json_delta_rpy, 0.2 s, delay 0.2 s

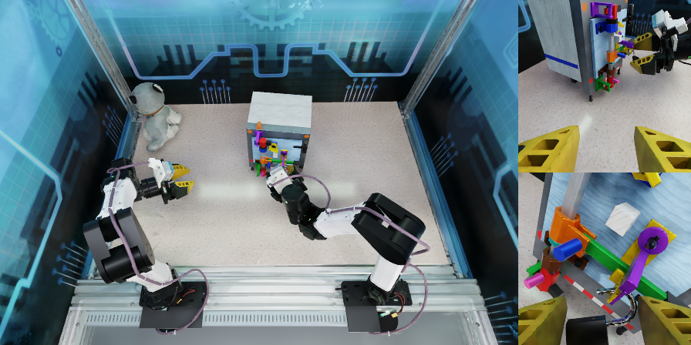R 358 -31 124, 95 21 -25, 30 -84 46, 50. L 306 259 190, 42 -88 -21, -90 -43 0, 40. Camera -151 34 984, 51 1 -86, 0 -100 -1

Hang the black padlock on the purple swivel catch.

{"right": {"position": {"x": -0.1, "y": 0.4, "z": -0.1}, "rotation": {"roll": 0.1, "pitch": -0.1, "yaw": 0.1}, "grip": 0.09}}
